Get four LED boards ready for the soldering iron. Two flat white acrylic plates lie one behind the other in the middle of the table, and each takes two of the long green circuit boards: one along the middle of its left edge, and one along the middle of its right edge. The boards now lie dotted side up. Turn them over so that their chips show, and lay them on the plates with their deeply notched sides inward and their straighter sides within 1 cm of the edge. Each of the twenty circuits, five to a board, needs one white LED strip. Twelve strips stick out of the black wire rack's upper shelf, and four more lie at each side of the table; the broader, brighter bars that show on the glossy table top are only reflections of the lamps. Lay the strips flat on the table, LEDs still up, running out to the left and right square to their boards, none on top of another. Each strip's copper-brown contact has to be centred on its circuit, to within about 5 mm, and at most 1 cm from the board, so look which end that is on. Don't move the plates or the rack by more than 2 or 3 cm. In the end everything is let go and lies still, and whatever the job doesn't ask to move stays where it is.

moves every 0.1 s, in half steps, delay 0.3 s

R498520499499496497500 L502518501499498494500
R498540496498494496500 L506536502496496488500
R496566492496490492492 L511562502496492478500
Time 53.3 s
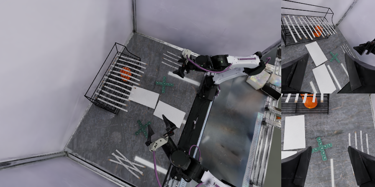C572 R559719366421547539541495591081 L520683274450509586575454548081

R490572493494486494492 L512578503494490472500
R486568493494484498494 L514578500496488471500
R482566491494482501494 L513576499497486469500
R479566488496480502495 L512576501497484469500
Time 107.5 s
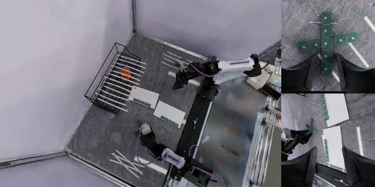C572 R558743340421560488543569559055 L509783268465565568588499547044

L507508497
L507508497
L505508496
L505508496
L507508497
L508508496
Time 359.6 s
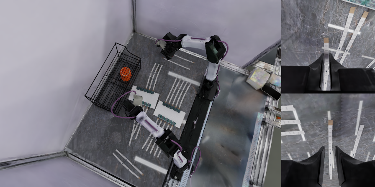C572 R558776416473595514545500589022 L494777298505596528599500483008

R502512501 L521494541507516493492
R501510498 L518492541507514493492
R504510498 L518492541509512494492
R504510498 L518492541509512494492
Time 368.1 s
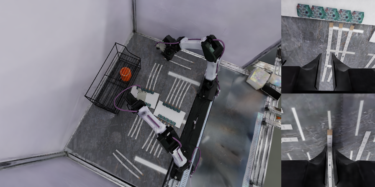C572 R559785417475596512545500590008 L499773304509595529596499474019

R470432494508486513493 L497510404479472496500
R465430488508480513493 L496510391477468494500
R461428493512480515493 L498512405480472494500
R453428488513474516493 L498512402480470494500
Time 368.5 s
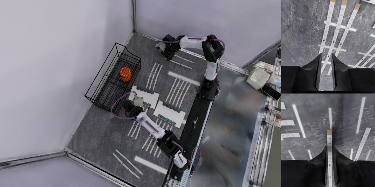C572 R560783416477597510544502590008 L497774292508597524599495487019

R451432484512470518493 L499512401479470496500
R445436478512464518493 L502512389477468494500
R449438483512468518493 L501510405479474496500
R449438483512466518493 L501510405480472494500
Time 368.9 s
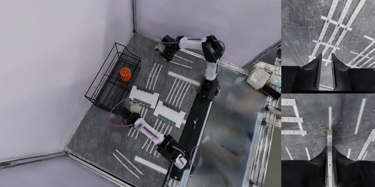C572 R558782413477597508538502593008 L494774280507598520600493501019

R447438482514466519493 L503512401478472493500
R443440477514462519493 L507514389476468489500
R446440483513468521493 L508512402478474490500
R446440483513466521493 L508510402477472492500
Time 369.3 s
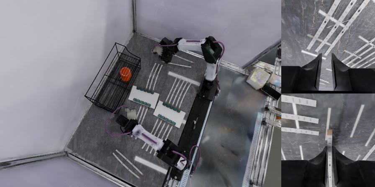C572 R554781408475597505525502597008 L492773269505598517599492515019

R445440482513466521493 L511512401477472492500
R440440479513462521493 L511512390476468489500
R442440483510466521493 L511510404478474490500
R440440482510466521493 L512510402478474490500
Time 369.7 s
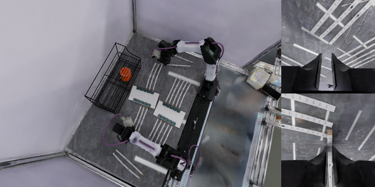C572 R551781404474597502511501599008 L490774256505599512595492529019

R443444481510466521493 L515510402478474490500
R441450473509462518493 L517510391477470487500
R446452476508466517493 L517510406479474488500
R445452475508466517493 L517510403479474488500
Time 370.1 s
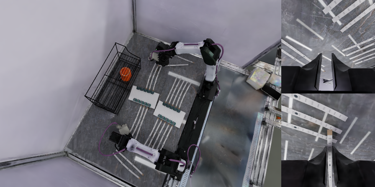C572 R547780400472596500497500600008 L487774244505600507590492542019

R447458474508464517493 L517510406478474486500
R447462467507460514493 L516510397477470484500
R453464473506466513493 L517512413478476486500
R451466472506466513493 L512518410478474486500
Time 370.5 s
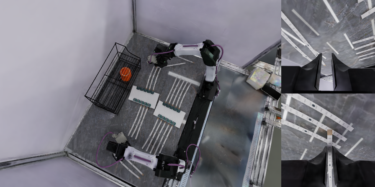C572 R542779396469595497483497599008 L485774232506600503584493555019

R451466472506466513493 L507524411478474486500
R448466466504462512493 L503530401478470486500
R452466468504466512493 L506530415481476485500
R446466462504460512493 L508532419481478485507
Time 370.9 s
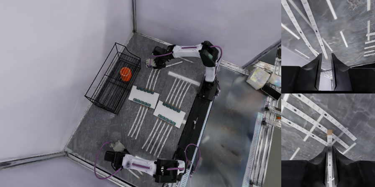C572 R538779392469595494469495595008 L485773220507600499575495565019

R443466452504452512493 L507532428481480485507
R432466443506444513493 L508528445486484486505
R430468436504440515493 L514524461487490487500
R432468433506438513493 L517518475490494486500
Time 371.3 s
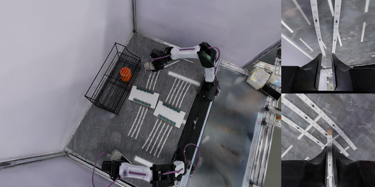C572 R533779387469595491455494589008 L484775208510599495566497575022

R434468437504438512493 L517516485491498489500
R434466437504438512493 L518516488492498487500
R439466437504440512493 L518516488492498487500
R454466450502452511493 L517516489492498487500
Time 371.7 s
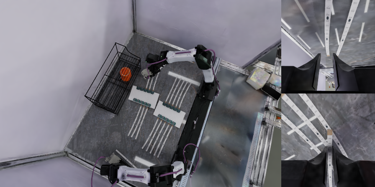C572 R525779378471595485434492575008 L483777204511599494563498578025

R461466454501458510493 L513512492494498491500
R465466462501462510493 L506504494
R464464464499466512493
R467466463499468512493
